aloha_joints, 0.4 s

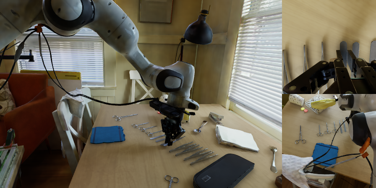R joints 4 50 -7 -83 5 125 -8, 676 -25 26, -15 -1 -99, -9 100 1, 12. Camera 252 -579 432, 43 86 -27, 90 -44 3
[0.063, 0.879, -0.124, -1.456, 0.085, 2.174, -0.148, 0.14]

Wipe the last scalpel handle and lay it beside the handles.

[0.056, 0.913, -0.124, -1.423, 0.097, 2.183, -0.146, 0.00]
